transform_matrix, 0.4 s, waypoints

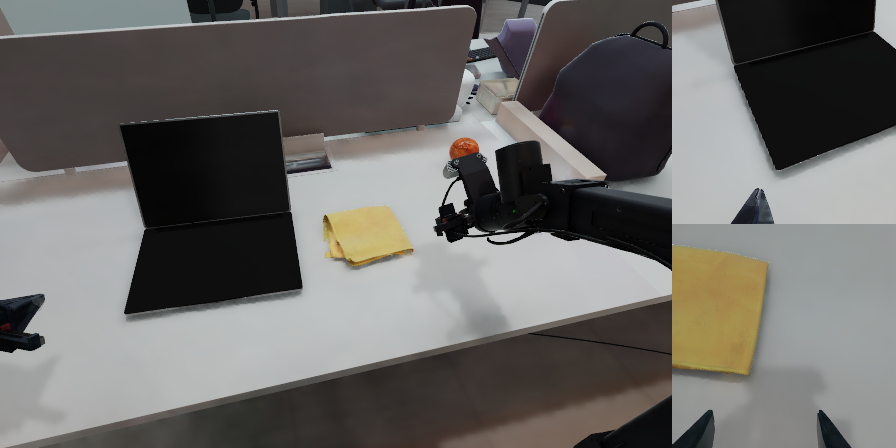R 427 -299 132, 71 14 -69, 19 -98 0, 53. L 362 351 177, 81 -39 -44, -42 -91 2, 0. Camera -31 31 605, 71 -17 -68, -24 -97 0
right matrix: 0.676 0.194 0.711 0.427 0.137 -0.981 0.138 -0.299 0.724 0.004 -0.690 0.132; gripper: 0.053
left matrix: 0.407 -0.422 0.810 0.362 -0.172 -0.906 -0.386 0.351 0.897 0.018 -0.441 0.177; gripper: 0.000

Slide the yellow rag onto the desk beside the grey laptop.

right matrix: 0.667 0.200 0.717 0.427 0.138 -0.980 0.145 -0.298 0.732 0.002 -0.681 0.136
left matrix: 0.407 -0.422 0.810 0.362 -0.170 -0.906 -0.387 0.351 0.898 0.020 -0.440 0.177
